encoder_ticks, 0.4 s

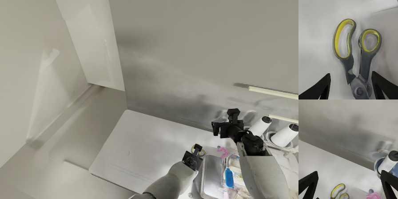R joints 6 -10 -5 108 -6 -42 9, 600 -295 352, 87 7 -50, 8 -100 0, 89. L joints 24 -5 -61 -40 32 13 -13, 565 -204 35, 59 -37 -71, -55 -84 -1, 59. Torso joints -122. Base. Camera 155 60 975, 71 2 -71, 0 -100 -2
2121,1933,1988,3276,1979,1575,2146,89,2325,1996,1357,1590,2409,2197,1904,59,-122,0,0,2048

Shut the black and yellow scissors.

2121,1933,1988,3276,1979,1575,2146,89,2354,1954,1330,1695,2429,2135,1928,60,-122,0,0,2048
